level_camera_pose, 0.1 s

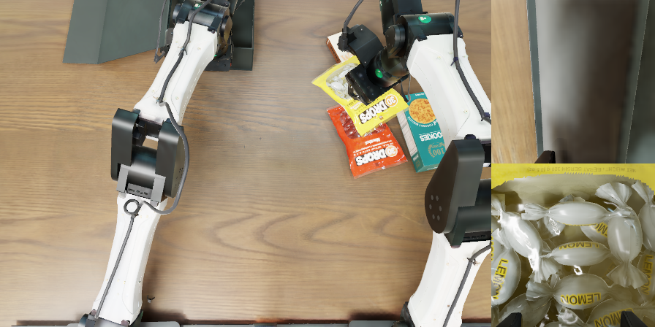R 237 794 430, -14 97 18, 81 1 59, 44. L -47 847 536, 2 93 36, 3 -36 93, 18. Camera 903, 1 95 33, 100 -2 0
R559699357486597518581501559044 L488712384502593536503464593018

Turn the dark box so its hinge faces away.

R558698356486597518579500561000 L489712382502594534503466594013
